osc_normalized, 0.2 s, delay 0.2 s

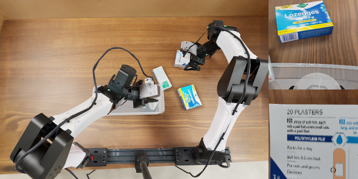R 454 -250 35, 4 41 -91, 97 -22 -6, 95. L 238 -59 128, 0 -85 -52, -100 -2 3, 29. Camera 61 30 788, 30 -1 -95, -1 -100 0

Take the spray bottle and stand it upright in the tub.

[0.017, -0.002, -0.013, 0.001, -0.020, 0.001, -1.00, 0.002, -0.004, -0.012, 0.000, 0.000, 0.000, 0.49]
